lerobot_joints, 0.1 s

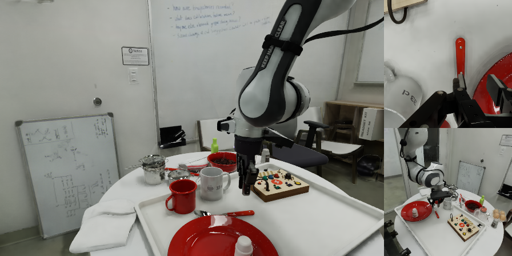R joints 4 39 5 -125 -3 163 -55, 532 96 106, 0 4 -100, -90 43 2, 34. Camera 128 485 429, 85 -46 -24, -48 -88 -2
{"j1.pos": 3.9, "j2.pos": 38.9, "j3.pos": 4.9, "j4.pos": -124.7, "j5.pos": -2.6, "j6.pos": 163.5, "j7.pos": -54.5, "grip.pos": 39}

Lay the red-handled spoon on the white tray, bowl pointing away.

{"j1.pos": 2.5, "j2.pos": 41.4, "j3.pos": 5.8, "j4.pos": -122.4, "j5.pos": -3.4, "j6.pos": 164.5, "j7.pos": -57.6, "grip.pos": 39}
